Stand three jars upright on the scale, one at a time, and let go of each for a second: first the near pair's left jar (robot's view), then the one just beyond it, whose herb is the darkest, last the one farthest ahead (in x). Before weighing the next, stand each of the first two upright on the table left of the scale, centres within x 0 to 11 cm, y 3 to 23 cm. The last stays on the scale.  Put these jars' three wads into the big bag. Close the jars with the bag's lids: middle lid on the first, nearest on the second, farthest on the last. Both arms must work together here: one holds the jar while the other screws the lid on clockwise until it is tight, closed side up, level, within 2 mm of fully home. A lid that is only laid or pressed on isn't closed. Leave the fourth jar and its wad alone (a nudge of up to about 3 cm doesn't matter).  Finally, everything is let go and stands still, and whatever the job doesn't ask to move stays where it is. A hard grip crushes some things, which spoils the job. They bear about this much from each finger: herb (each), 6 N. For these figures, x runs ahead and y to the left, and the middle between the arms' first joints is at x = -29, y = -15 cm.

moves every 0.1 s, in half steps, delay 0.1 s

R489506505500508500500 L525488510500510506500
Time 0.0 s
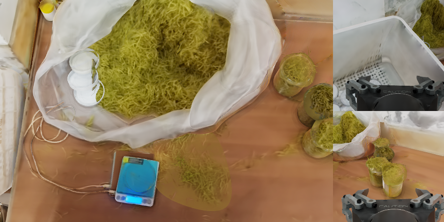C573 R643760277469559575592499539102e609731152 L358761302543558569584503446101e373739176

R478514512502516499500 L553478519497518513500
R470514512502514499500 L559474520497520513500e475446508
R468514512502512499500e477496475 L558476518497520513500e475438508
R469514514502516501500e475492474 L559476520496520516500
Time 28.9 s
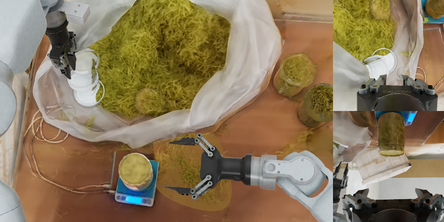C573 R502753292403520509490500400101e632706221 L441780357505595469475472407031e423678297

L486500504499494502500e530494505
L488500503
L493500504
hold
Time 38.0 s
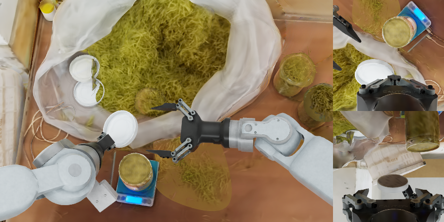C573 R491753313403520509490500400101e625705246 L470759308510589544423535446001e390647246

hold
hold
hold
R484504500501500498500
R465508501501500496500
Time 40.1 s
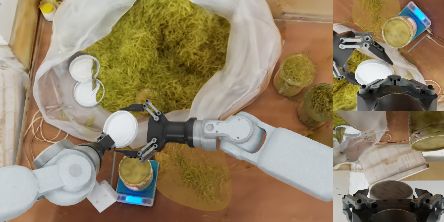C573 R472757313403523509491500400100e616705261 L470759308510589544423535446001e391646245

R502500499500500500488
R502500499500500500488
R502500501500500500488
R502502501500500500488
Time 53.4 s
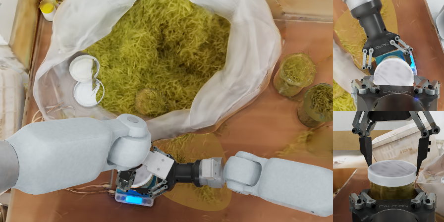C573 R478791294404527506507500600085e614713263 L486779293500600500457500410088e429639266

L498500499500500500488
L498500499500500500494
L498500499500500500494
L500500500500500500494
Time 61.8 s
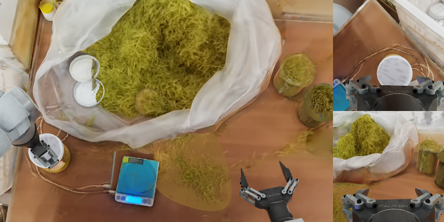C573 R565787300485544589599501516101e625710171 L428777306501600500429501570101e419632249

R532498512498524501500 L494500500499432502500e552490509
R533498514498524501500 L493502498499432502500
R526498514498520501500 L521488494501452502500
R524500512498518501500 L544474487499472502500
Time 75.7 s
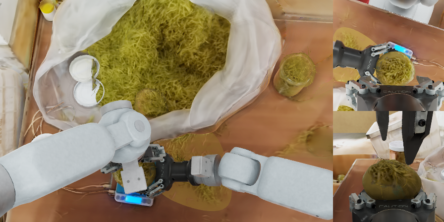C573 R478791293410543506507500600084e617711260 L485768294500600501403500475101e432632255

R502508499 L505532497
R502508499 L502532493
R502508501 L501520496e479524530
R502508499 L497518497e471528532
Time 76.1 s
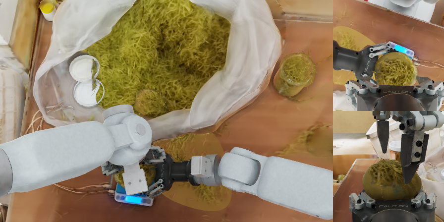C573 R478791293410543506507500600084e617711260 L486774294500600501403500475101e428637263

R502508499 L501516496
R502508501 L501516496
R502508499 L501514498
R504508499 L499514498e481522521
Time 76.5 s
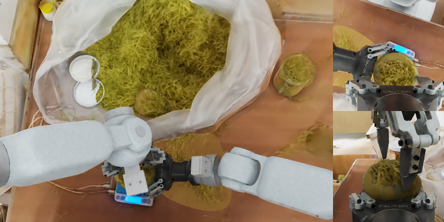C573 R478791293410543506507500600084e617711260 L486777293500600500403500475101e425641268

R504508499 L498514499e475526525
R502508499 L501512496
R502508499 L501506496
R504508499 L499502498500500500476
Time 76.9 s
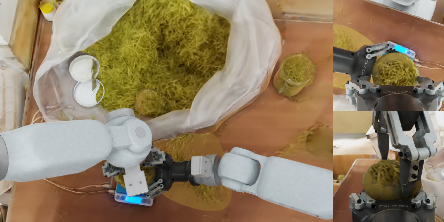C573 R478791293410543506507500600084e617711260 L486780294500600500403500475101e423644271

R504508499 L499502498500500500476e491506504
R504508499 L499502498500500500483e491506504
R502508499 L506500498501500498495
R502508499 L506500498
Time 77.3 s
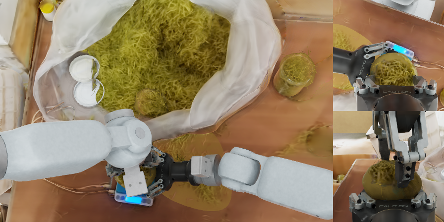C573 R478791293410543506507500600084e617711260 L485780293499600500403499475080e422644272

R504508499 L506500498
R504508499 L506500498
R502508499 L506498498499500498507
R502508499 L506498498
R504508499 L506500498
R504508499 L506500498
R502508499 L506500498
R502508499 L506500498
R504508499 L506500498
R504508499 L506500498
R502508499 L504500499499486498500
R502508499 L501498498499470498500
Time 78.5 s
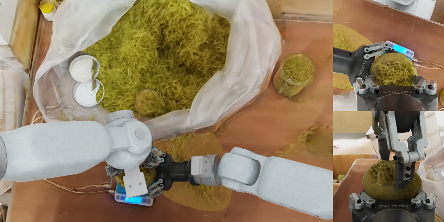C573 R478791293410543506507500600084e617711260 L485780293499600501404499473080e422645272

R502508501 L501498498499464498500
R502508501 L501500498499466498500e484512508
R504508501 L502496499499480498500e479514507
R504508501 L501490498
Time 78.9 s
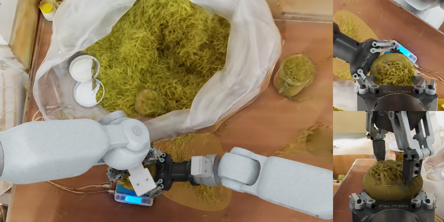C573 R478791293410543506507500600084e617711260 L485780293500600501413501451079e420645272

R504508501 L501486498
R504508501 L502484499
R504508501 L502484499
R504508501 L501484502
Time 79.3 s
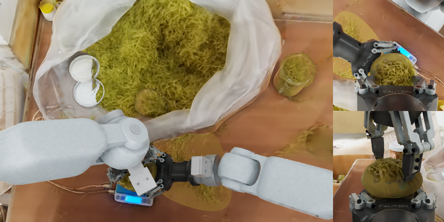C573 R478790293410543506507500600084e617711260 L485778293501600500413501450078e419645271

R504508501 L496486501501500502504
R502508501 L496482501
R502508501 L496470501e482498488
R504508501 L498460501e477498483
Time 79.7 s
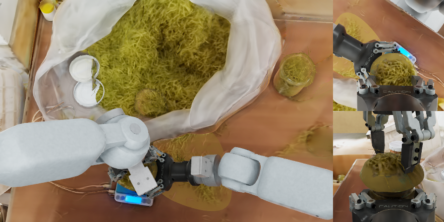C573 R478791293410543506507500600084e617711260 L485774293501600501413501451073e417644269

R504508501 L499454504
R504506501 L499454502
R504506501 L499472502
R504508501 L499490502
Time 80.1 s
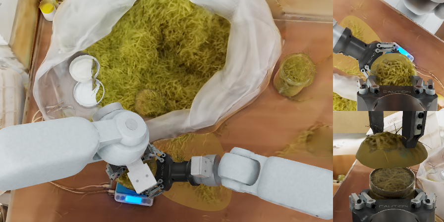C573 R478791293410543506507500600084e617711260 L486766293501600501413501451072e414643265

R504508501 L496500499
R504506501 L496500501
R504506501
R504508501
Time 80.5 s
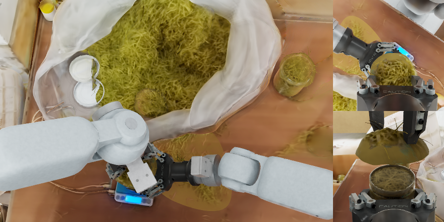C573 R478791293410543506507500600084e617711260 L485765293501600501413501451072e414643265

R504508501
R504506501
R504506501499500498518 L493498529500492500500
R504506501499500498518 L486496557500484500500
R501502502502500499514 L487496561500484500500
R498496501 L487500563500484500500
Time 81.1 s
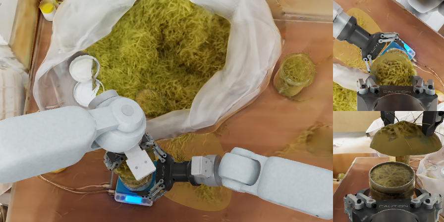C573 R479792293411544506507501600099e617711260 L483765300500600501416500445072e414644266

R498496499 L487504569500480500500
R498496499 L490504550500486500500
R516492498 L490508548500486500500e498520523
R532486498 L488516557500484500500e499526529
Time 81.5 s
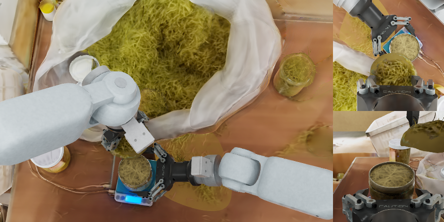C573 R479792293410544506507500600101e617711259 L481766311500600500423500436072e414646270

R539488498 L489516563500482500500
R534488497 L488518565500482500500
R534488497 L486524568500480500500
R535488499 L485528570502480499500
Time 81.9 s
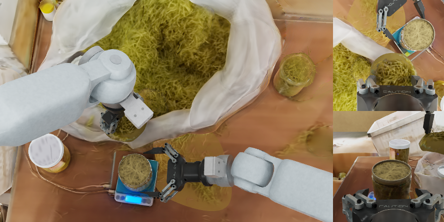C573 R487789293410544506507500600101e621709253 L478770323500600500432500427072e415651276

R524492498 L492518548502488499500
R531486498 L491520546500486500500
R541476498501498502500 L490528556500482500500
R536480503 L489526546500486500500
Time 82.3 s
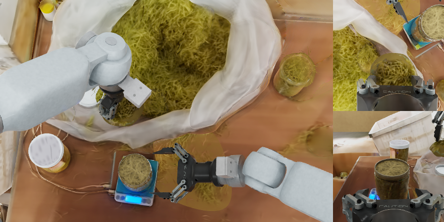C573 R493786292410544505506500600101e625707246 L476774334500600500440500420072e417656281

R530472513502502506500 L492530541502488499500e503532526
R531456517501502510500 L495542545502486499500e504540532
R529442525501504512500 L494556534500486500500
R520434530503504512500 L499554527500490500500
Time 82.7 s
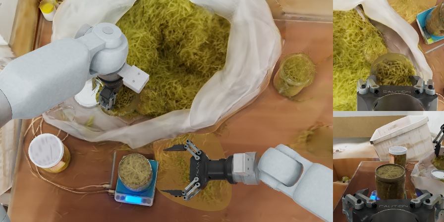C573 R499779294408539506507501600101e628705239 L474783342500600500448500414072e419662287

R513448526503502510500 L500542515500494500500
R513446526503502512500 L499542511500494500500
R515444525503504512500 L502544508502494499500
R515448525503504510500 L501546502500494500500
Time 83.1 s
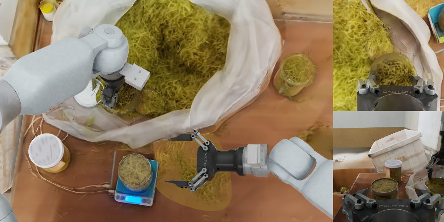C573 R502767298405531507508501600101e629704235 L473792346500600500453500412072e420668291

R508470514 L502526499
R507476513501500504500 L501520502e496520509
R507472513502500506500 L501520504e494520510
R508472516503502505500 L502522501500496500500
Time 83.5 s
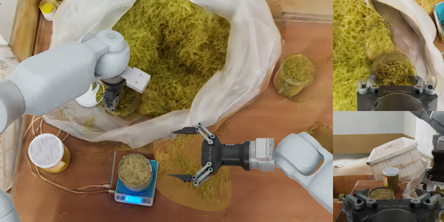C573 R504760300404526508508501600101e630703233 L473798346500600500455500411072e420672293

R507478513501502504500 L505514503
R506482509 L507512502
R506486509501502504500 L505510503
R504488509 L504510501
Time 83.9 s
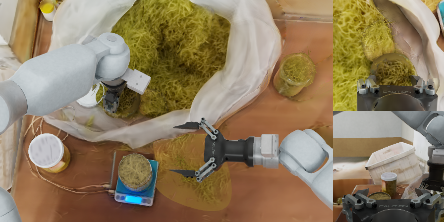C573 R505756302403523509509500600101e630703232 L473801346500600500456500410072e420674294

R504490507 L504508501
R504490507501500502500 L504510501
R504488507 L502510501500498500500
R503492505 L502506501
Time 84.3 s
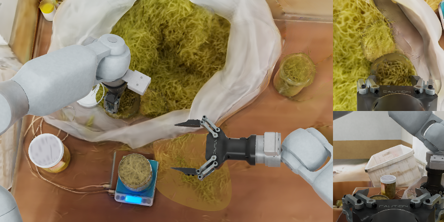C573 R505754303403521509509501600101e630703232 L473803346500600500456500410072e421675295

R501496504e503508495
hold
hold
R502504501
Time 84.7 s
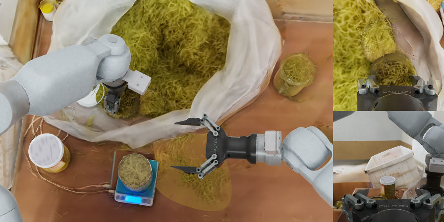C573 R505753303403521509509500600101e630704231 L473804346500600500457500410072e421676295

R502504501
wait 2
R500500500545492497500 L500500500500500500525
R500500500587482492500 L500500500500500500525
R498496499599478491500 L500476500500500500517
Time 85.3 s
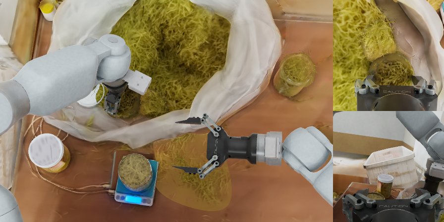C573 R506754304403522510505477597101e630705231 L473804346500600500457500410086e421675295

R497494497599478493500 L500450500
R497494495599478493500 L497438503502502499500
R497494495599476493500 L490444501500504500500
R495492495601476492500 L473454499500512500460
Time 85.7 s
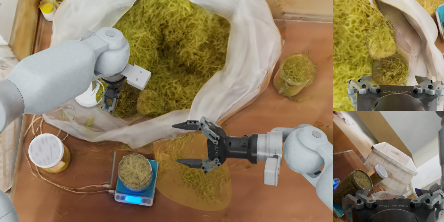C573 R506754304403522511488418555101e631707230 L473794347500600501456500410097e419671292

R497494495607474491500e503532487 L460460504500518500460
R496494493613474491500e503526487 L441472503498522501460
R496494491619472490500 L432478507500526500463e451498478
R495494487585478493500 L452488504500514500475e463504485
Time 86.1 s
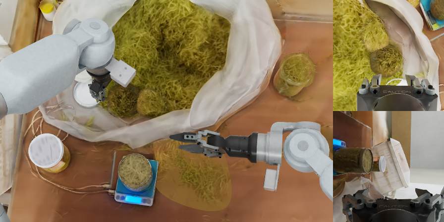C573 R506754306403522512477403493101e631711228 L465787348500600501443501418050e414667288

R494492485589476492500 L455492501498516501487
R496494491597476491500e500492500 L441492505498526501500
R497494495555486496500e499486504 L452494506501514502500
R496498493547488496500 L458500505501512502500
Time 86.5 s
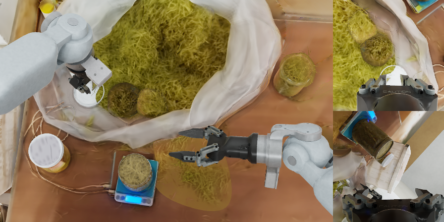C573 R506753304403521511477429433101e631711227 L454785349500600500432501426031e407668285

R497498495563484494500 L455502503500520500500
R496498493559484495500 L450504505500516500500
R497496497532492498500 L470502504500508500500
R498498499526494497500 L478502504500508500500
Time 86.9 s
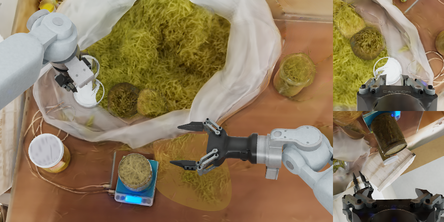C573 R506753304403521510483461410101e631711227 L447785350500600500425500434031e403668283

R497498497532492498500 L474502505500508500500
R497498495531492498500 L472504503500508500500
R497500497524494498500 L476504502500506500500
R497498497518496499500 L482504501500504500500
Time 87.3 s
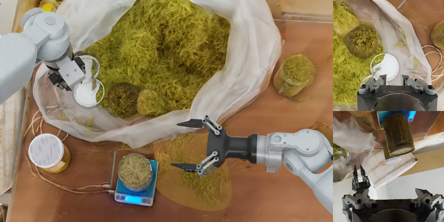C573 R506753304403521510486481403101e631711227 L443786351501600501421501439031e401669282

R497498497516496500500e499490502 L484502502501504502500
R499498496516496498500e499490504 L484502500501506502500
R497498497516496498500 L484502500e485512498
R497498497516494500500 L484502500498504501500e484512496
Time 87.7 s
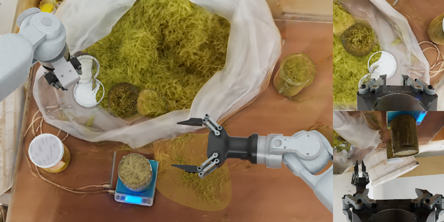C573 R506753304403521510488494401101e631710227 L440786351500600501418501442031e400670282

R497500497510496499500 L492502500
L494500502
hold
R497500497
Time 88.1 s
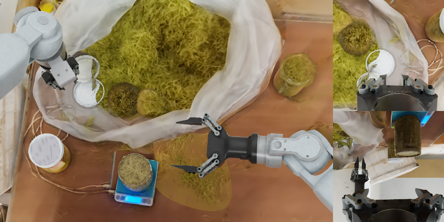C573 R506753304403520510490500400101e631710228 L439786352500600500418500443031e398671282

R497500497
R497500497
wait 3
L502526493
L505552488
L506564482
L504556484
L504536491
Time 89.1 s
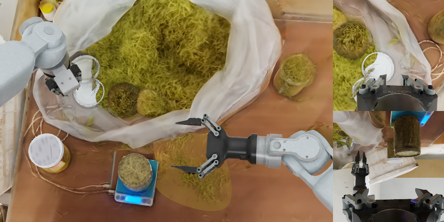C573 R505753304403520509490500400101e631710228 L439796350500600500418500443031e399674284

L502530493
L503528497
L501528496
L501520498
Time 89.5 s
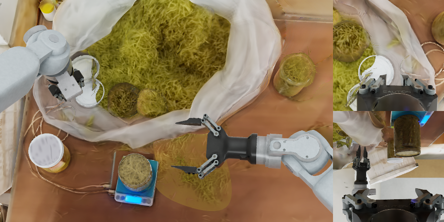C573 R505753304403520509490500400101e631710228 L440802349500600500418500443031e399677286

L500516500
L501514502e495512503
L499514502e495512503
L501512502
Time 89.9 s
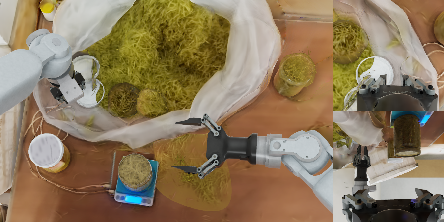C573 R505753304403520509490500400101e631710228 L440806348500600500417500444031e399679287

L501510504
L502512501
L503506503
L502502501502500499494
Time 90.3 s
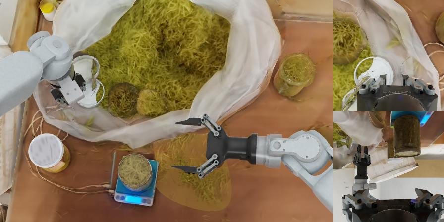C573 R505753304403520509490500400101e631710228 L440808348500600500418500443031e399681287

L501500504502500499494
L501500502500500500488
L501500502500500500488
L500500500500500500488
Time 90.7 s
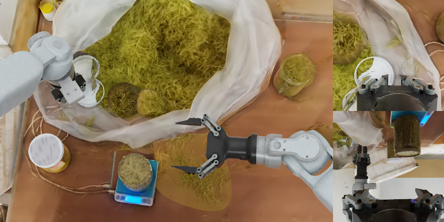C573 R505753304403520509490500400101e631710228 L440808348500600500417500443021e399681287

L502500499500500500490
L500500500500500500492
L500500500500500500494
L500500500500500500495
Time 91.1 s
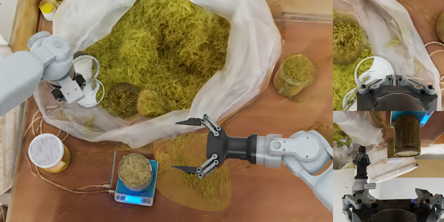C573 R505753304403520509490500400101e631710228 L440808349500600500418500443005e399681287

hold
hold
hold
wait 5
R486500510 L502486491
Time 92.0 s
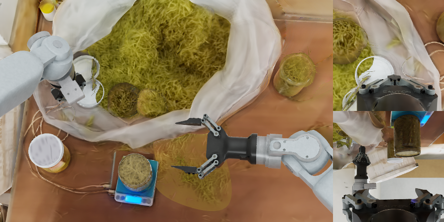C573 R505753304403520509490500400101e631710228 L440808348500600500418500443001e399680287

R472500518 L504472483
R467500523 L506452474499500498500
R470500526 L506440467499500496500
R471500524 L506434467500500494500
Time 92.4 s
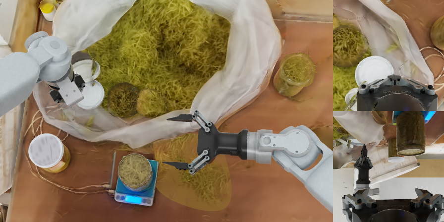C573 R500753306402520509491500400101e630710234 L441801345501600500418501443001e396677283

R475500523 L508436467498502494500
R482500517 L508452473
R482500517 L515452478500502492500e471494468
R478500520 L518444473499500488500e463496462
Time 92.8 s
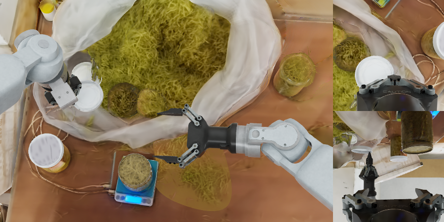C573 R494753310402520509491500400101e628711240 L442789339505600500417504444001e391671276

R480498520 L517446477499500490500
R493500512 L523448476499502490500
R502500508 L527444468499502488500
R503500505 L527442470500502485500
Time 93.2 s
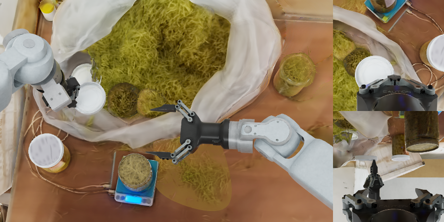C573 R491753312402520509491500400101e626711244 L446778334513599499418510444001e385670269

R503500505 L532452465500504485500
R503500505 L537458458498504486500
R503500505 L538460457498502486500
L540468457500502485500
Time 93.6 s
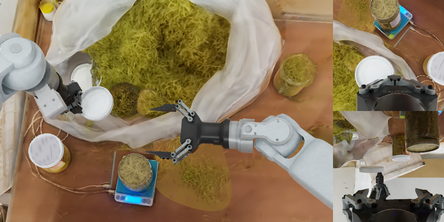C573 R491753312402520509491500400101e626711244 L453768327523597498419518445001e380669262

L545476449500502485500
L545478449498502486500
L532484465499502490500
L526488473500502492500e485516489
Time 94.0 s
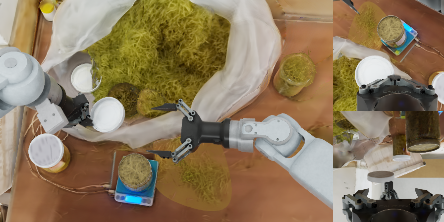C573 R491753313403520509490500400101e626711244 L461763317532595497420526445001e376671257

L526488473500502492500
L522490474498502494500
L519492479498502494500
L516492483
